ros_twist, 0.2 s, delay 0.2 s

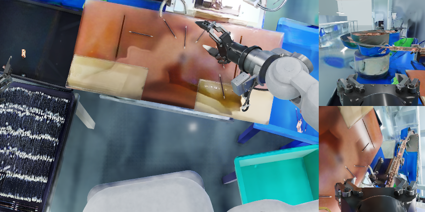R 531 -232 127, 70 49 -52, 45 26 85, 88. L 541 326 154, 93 -25 -27, -26 -96 -1, 88. Camera 85 -47 1136, 25 -4 -97, -15 -99 0

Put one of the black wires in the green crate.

right_twist: {linear: {x: -0.038, y: -0.006, z: -0.105}, angular: {x: -1.01, y: 0.09, z: 0.92}}
right_gripper: {position: 0.088}
left_twist: {linear: {x: 0.000, y: 0.000, z: 0.000}, angular: {x: 0.00, y: 0.00, z: 0.00}}
left_gripper: {position: 0.088}
